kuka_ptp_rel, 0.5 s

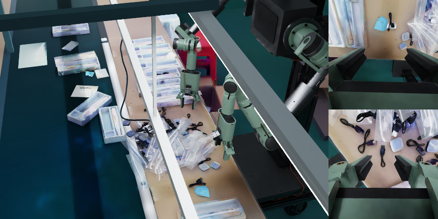R joints 145 -93 -124 -80 38 106 2, 480 -39 84, 9 15 -99, 85 -52 0, 48. L joints 49 82 -88 -109 -32 143 -38, 501 446 200, 1 -1 -100, 1 -100 1, 75. Torso joints 672. Base. Head -15 54. Camera 1073 1570 1363, -22 -76 -61, -96 28 0

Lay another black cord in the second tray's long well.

R: PTP_REL {A1 -0.80, A2 0.29, A3 -0.04, A4 -0.14, A5 -0.18, A6 -0.69, A7 -0.28}
R: GRIP(33.3)
